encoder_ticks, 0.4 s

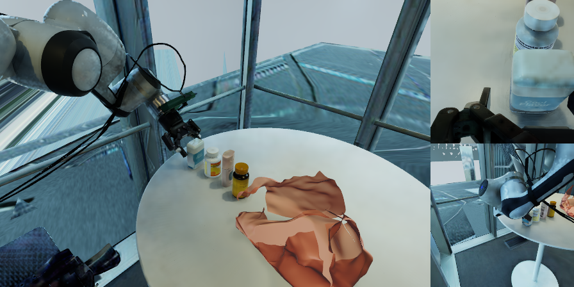R joints 21 62 11 -68 -56 96 -44, 671 158 52, 9 -76 -65, -99 -11 0, 87. Camera 162 -391 544, 64 56 -53, 67 -75 0
2292,2750,2168,1277,1416,3143,1546,87

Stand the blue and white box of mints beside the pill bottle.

2352,2719,2179,1354,1446,3032,1497,87
